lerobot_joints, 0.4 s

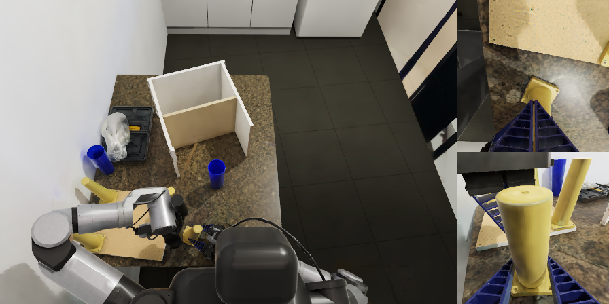R joints -17 -33 56 -126 -23 25 -89, 264 138 56, 37 91 -21, 93 -38 0, 44. L joints 78 136 87 -137 97 66 -80, 254 184 76, 0 -2 -100, 100 8 0, 5. Camera -33 40 1172, 49 -3 -87, -3 -100 2
{"right_j1.pos": -17.2, "right_j2.pos": -33.4, "right_j3.pos": 55.7, "right_j4.pos": -125.7, "right_j5.pos": -22.6, "right_j6.pos": 25.0, "right_j7.pos": -89.2, "right_grip.pos": 43, "left_j1.pos": 77.9, "left_j2.pos": 135.9, "left_j3.pos": 87.1, "left_j4.pos": -136.8, "left_j5.pos": 96.8, "left_j6.pos": 66.2, "left_j7.pos": -79.9, "left_grip.pos": 5}

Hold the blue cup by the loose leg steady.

{"right_j1.pos": -14.8, "right_j2.pos": -41.5, "right_j3.pos": 53.7, "right_j4.pos": -130.6, "right_j5.pos": -25.0, "right_j6.pos": 21.9, "right_j7.pos": -88.4, "right_grip.pos": 54, "left_j1.pos": 77.9, "left_j2.pos": 125.8, "left_j3.pos": 90.2, "left_j4.pos": -137.0, "left_j5.pos": 101.8, "left_j6.pos": 59.0, "left_j7.pos": -76.1, "left_grip.pos": 0}
